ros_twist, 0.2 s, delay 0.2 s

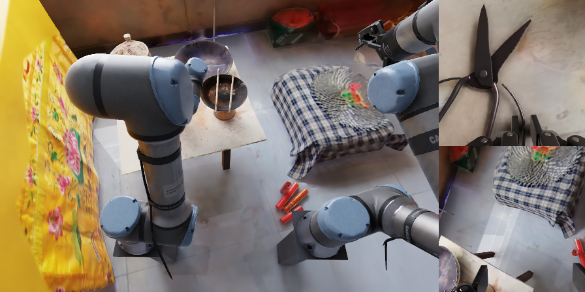R 371 -365 424, 50 1 -87, -71 -56 -42, 88. L 494 241 18, 5 41 -91, 99 -13 -1, 16. Camera -182 25 918, 50 1 -87, 2 -100 -1

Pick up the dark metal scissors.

right_twist: {linear: {x: 0.000, y: 0.000, z: 0.000}, angular: {x: 0.39, y: 0.00, z: -0.66}}
right_gripper: {position: 0.088}
left_twist: {linear: {x: 0.000, y: 0.000, z: -0.009}, angular: {x: 0.00, y: 0.00, z: 0.00}}
left_gripper: {position: 0.016}
